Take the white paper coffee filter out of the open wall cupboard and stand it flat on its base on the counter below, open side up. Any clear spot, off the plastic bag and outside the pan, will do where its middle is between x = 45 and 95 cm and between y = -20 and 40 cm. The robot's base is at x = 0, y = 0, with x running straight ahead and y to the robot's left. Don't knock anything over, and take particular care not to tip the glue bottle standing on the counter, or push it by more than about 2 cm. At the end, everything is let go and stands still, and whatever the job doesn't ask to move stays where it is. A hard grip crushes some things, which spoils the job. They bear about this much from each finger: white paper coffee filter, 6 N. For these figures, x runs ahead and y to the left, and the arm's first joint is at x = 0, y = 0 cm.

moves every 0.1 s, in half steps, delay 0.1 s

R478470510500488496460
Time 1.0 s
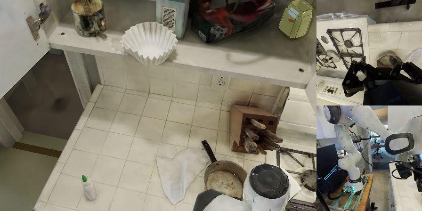C552 R568708312523596513405519527088e493599212

R456440519502478490460
R430404531504466484460
R412374533504458480468
R402356529504454478485
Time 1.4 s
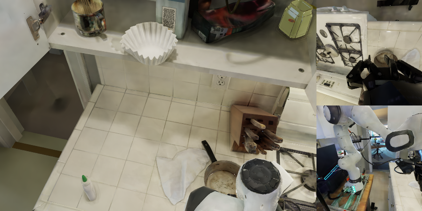C552 R561701317525595518404523515047e491599208

R402352523504452478493
R404354521504452476500
R408358523502452476500
R408364527502452476500
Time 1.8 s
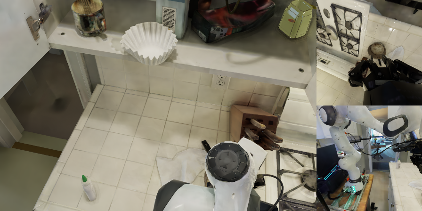C552 R547681323529592527406532492040e486600197

R410366531502452476500
R412368535502452476500
R412368537502454476500
R412368539502454476500
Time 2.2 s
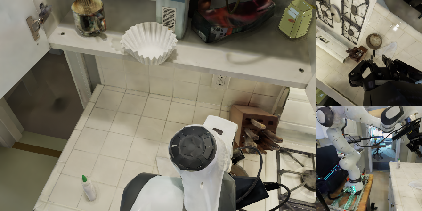C552 R533663330530588537414542471040e484601190

R411368543502454474500
R413370547502454474500
R413372549502454474500
R413376553502454476500
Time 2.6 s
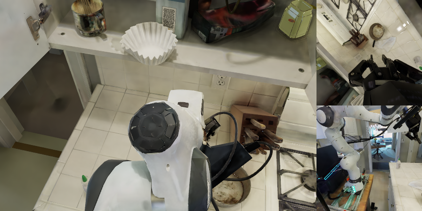C552 R519645337530583547428552453040e485601189

R415378561502454476500
R415384571500454476500
R415388581500454476500
R415394593500454476500
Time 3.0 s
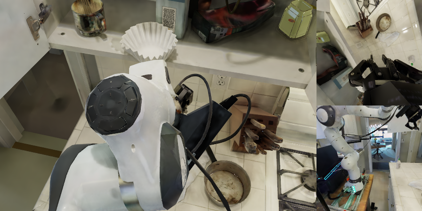C552 R505628345526579556448560440040e486601192

R413396601500456476500
R417404603500458478500
R421410601500460480500
R433424593498470484500
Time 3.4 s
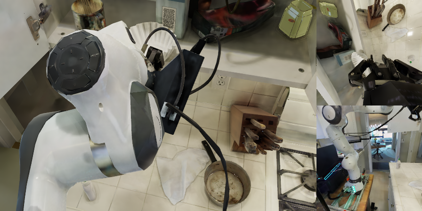C552 R493614358522575563469566432040e487599202

R443434583498478490500
R461454560498488494500
R478470538498494498500
R488482518
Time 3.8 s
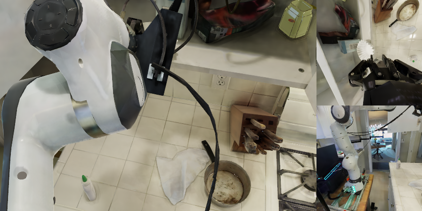C552 R486608367519574564478567429040e487599211

R494486506
R494488502
R492488500
R492492502
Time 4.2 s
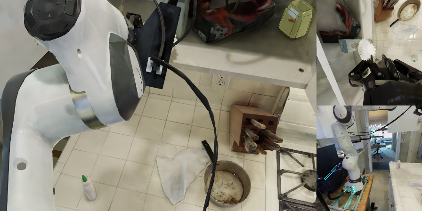C552 R486606368519574564478567429040e487599214

R494496504
R496500504
R498502504
hold
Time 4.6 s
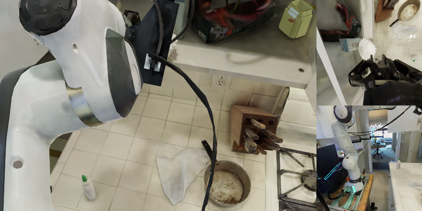C552 R486606368519574564479567429040e487599214

hold
hold
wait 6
R512522512504494498500
R522546526508488498500
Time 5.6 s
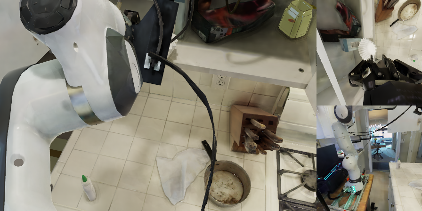C552 R485606369519574564479567429040e487599215

R529566542512484498500
R537582550512484498500
R533578546508490498500
R523568544506494498500
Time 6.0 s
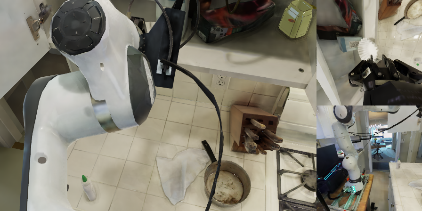C552 R489615375515571568485570430040e488599216

R514548536
R510534530
R510520518
R510510510
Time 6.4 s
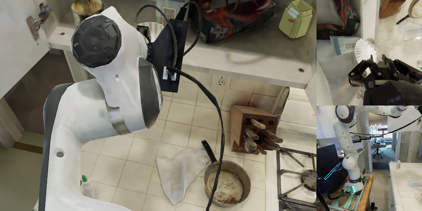C552 R490622380514571569486570430040e488599218

R510504504504500500468
R510502502504500500468
R510502502504500500468
R510502502504500500483
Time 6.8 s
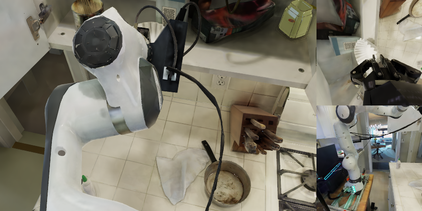C552 R490622380514571569486570430009e488599219

R510504502
R506504500
R504504498
hold
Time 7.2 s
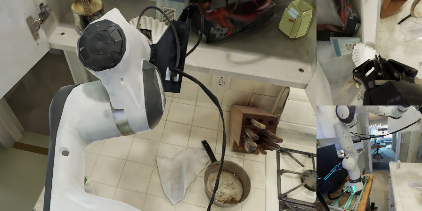C552 R491622381514570570486571431008e488599219

R498500496
R498498496
R498498496
R498488494
R498478490
R496462484
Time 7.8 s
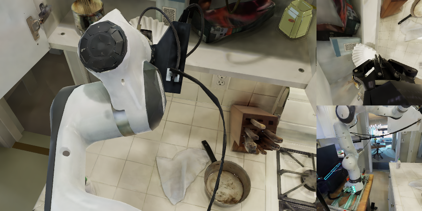C552 R491622381514570570486572432008e488599218

R494450478
R492444470
R490442464
R490458472
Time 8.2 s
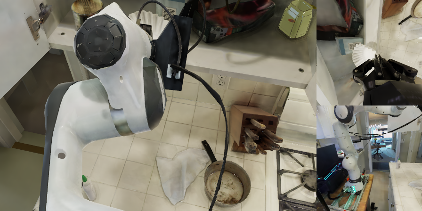C552 R491615378514569571486573433008e488599216

R492476482
R494490492
R494498498
R494500500
